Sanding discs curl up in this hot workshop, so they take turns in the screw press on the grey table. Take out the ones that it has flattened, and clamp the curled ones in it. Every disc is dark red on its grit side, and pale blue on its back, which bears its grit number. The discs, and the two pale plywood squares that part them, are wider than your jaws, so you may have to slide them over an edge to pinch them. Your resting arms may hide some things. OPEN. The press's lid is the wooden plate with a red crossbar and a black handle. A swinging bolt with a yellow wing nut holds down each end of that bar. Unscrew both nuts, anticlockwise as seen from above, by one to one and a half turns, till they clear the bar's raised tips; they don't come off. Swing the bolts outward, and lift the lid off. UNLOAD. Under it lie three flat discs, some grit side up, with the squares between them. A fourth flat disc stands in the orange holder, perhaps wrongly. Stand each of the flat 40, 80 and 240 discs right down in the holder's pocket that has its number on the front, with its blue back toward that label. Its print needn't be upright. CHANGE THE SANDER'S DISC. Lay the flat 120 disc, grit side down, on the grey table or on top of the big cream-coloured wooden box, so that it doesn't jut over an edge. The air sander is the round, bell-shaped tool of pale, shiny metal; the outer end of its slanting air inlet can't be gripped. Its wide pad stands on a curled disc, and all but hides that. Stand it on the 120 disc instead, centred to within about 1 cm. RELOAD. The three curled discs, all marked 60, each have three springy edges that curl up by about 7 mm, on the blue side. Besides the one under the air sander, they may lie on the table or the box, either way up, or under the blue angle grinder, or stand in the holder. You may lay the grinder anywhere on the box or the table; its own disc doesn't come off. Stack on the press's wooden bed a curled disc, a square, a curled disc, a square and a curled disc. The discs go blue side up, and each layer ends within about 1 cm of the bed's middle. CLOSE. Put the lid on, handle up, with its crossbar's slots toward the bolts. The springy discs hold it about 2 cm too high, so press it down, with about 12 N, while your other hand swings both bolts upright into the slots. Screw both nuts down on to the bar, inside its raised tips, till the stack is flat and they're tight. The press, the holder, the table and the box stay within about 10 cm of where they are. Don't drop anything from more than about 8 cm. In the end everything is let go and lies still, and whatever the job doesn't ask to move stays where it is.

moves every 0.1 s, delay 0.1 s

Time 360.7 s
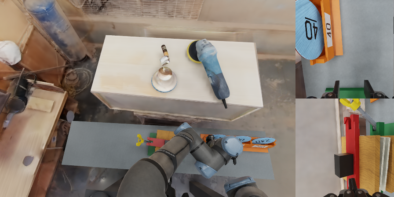C569 R516708244513551585492586450000 L573734260499600500487499401041

R504501522
R505501524501502500500
R505501524
R505501525501502499500
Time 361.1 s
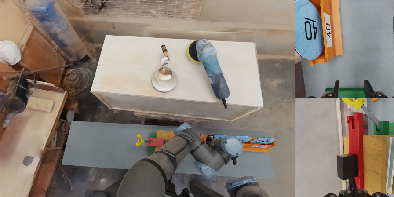C569 R517708248514551585491586450000 L573733260499600500487499401041

R505501525
R505502525500502499500
R505502525
R505502525500502500500
